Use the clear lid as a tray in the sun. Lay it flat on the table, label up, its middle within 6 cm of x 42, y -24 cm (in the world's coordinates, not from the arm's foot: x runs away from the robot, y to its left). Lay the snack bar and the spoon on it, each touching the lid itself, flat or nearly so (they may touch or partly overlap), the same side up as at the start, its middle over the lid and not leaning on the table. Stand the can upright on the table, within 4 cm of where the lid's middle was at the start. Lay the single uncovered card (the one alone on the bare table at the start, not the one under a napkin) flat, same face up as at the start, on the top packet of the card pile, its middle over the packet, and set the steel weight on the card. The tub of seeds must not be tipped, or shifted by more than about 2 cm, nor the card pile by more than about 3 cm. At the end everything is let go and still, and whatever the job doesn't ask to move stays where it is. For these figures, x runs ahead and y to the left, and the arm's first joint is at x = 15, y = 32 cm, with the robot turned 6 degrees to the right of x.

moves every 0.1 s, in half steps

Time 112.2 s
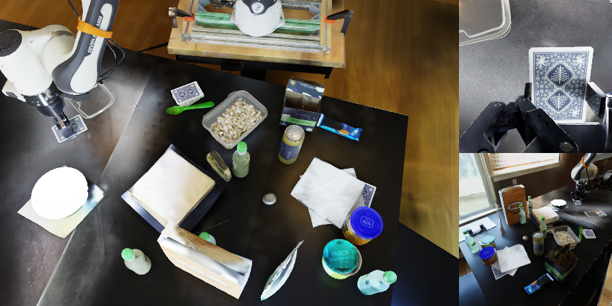C563 R381729383497600498554501416061e465606447

R537466524504496493490
R535492523504496493490
R532498521504496493490
R528494516503496495490
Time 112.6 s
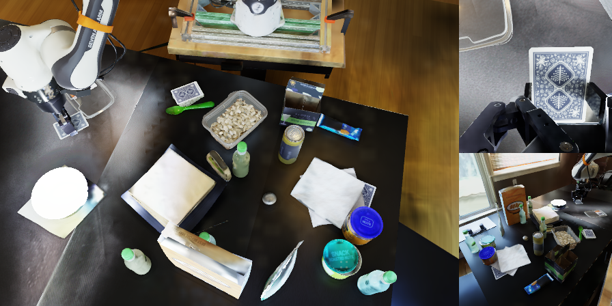C563 R383728385498600499554500416061e466603447

R522488513
R516484509
R510486506
R505492503
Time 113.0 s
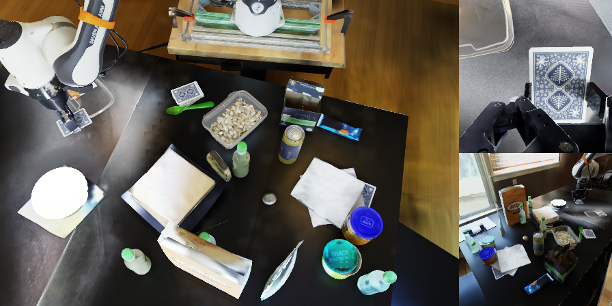C563 R386726386499600500556500417061e467601448

hold
R498504499
R497506498
R495504497
R495504497
R495504497
R495504497
R495504497
R495504497
R495504497
R522506510500502500490
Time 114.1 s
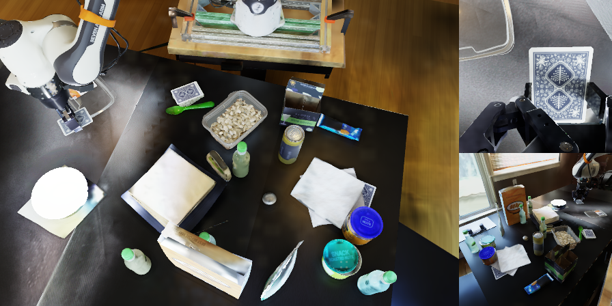C563 R386726387500600500556500417061e468600448

R546508524
R571510537499504502490
R588504547499506502490
R598494555499508502490
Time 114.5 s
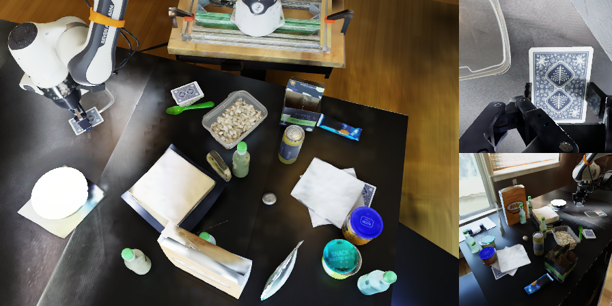C563 R394730390501600501556500417061e470597449

R601488557500508504490
R603486558500510504490
R605486559498510503490
R606488557498510503490
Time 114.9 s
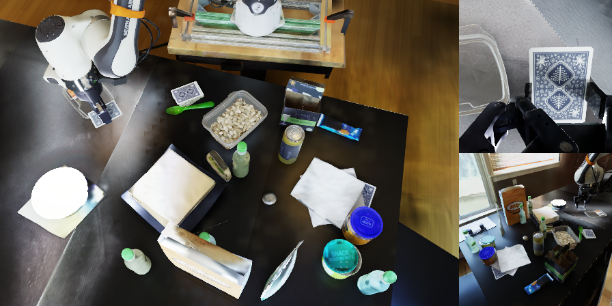C563 R405731396501600501554500416061e475590451

R605488559498510503490
R604488556498510503490
R605488554498510503490
R603488553498510503490
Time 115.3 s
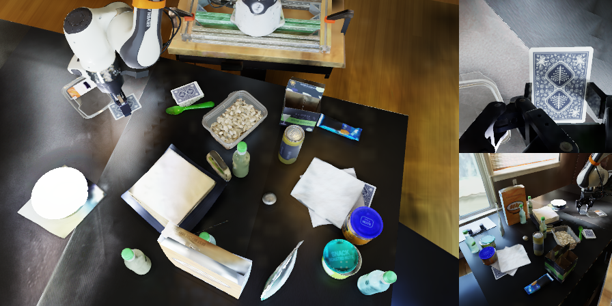C563 R420732405502600501552500415061e481583455

R601488552497510505490
R600488551497510505490
R600488551497510505490
R600488551498510503490
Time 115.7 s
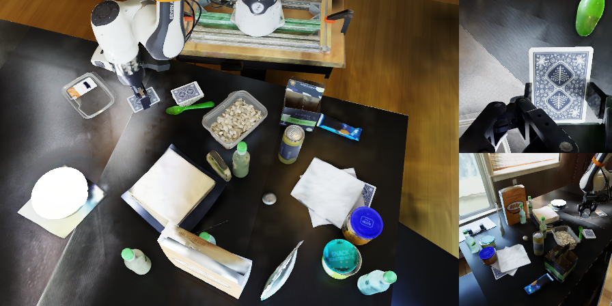C563 R434734412501600501550501413061e486579457

R599488549498510503490
R597490548497508505490
R597492548497508505490
R597494548497508505490
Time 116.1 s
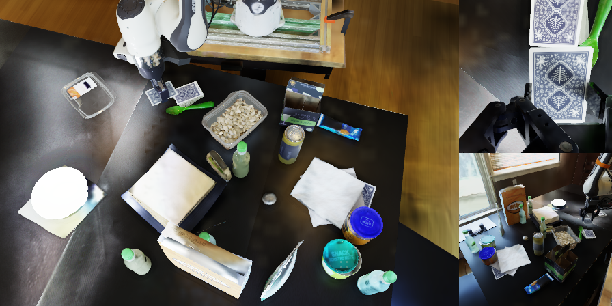C563 R445735418501600502548501413061e491575459

R596498547495510504490
R590504544495510504490
R582510538495508504490
R565508527496508502490
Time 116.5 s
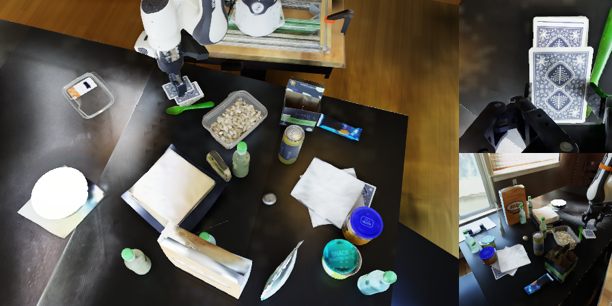C563 R459738427501600502546501411061e494574460

R546516513496506502490
R530520501496506502490
R522526494496506502490
R519530491496506502490
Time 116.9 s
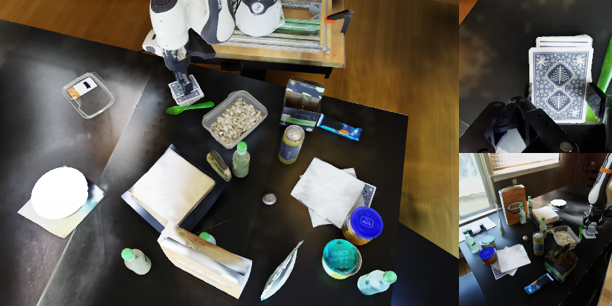C563 R462741429500600502545501411061e493575459

R518530490496504502490
R516526488
R513524486
R512522484
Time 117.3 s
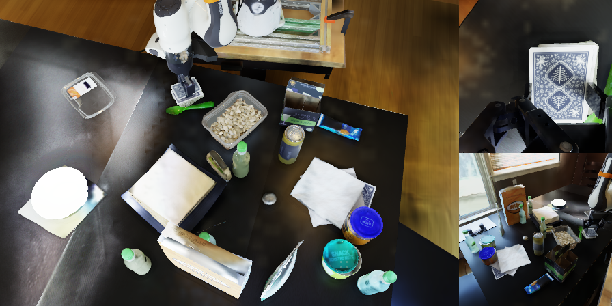C563 R463745430500600502545502411061e490577456

R508520482
R508518479497504501490
R506512478497504501490
R506508478495504501490
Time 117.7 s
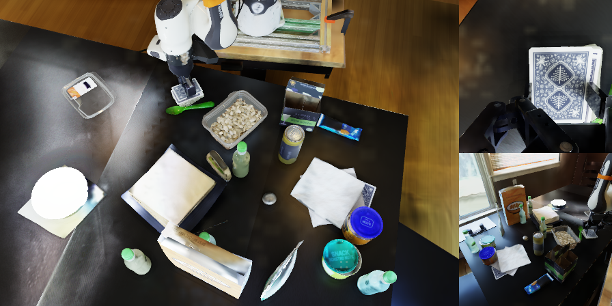C563 R463747430500600502545502411061e489579454

R506504478495506501490
R508502479495506501490
R507502481496504500490
R507502481
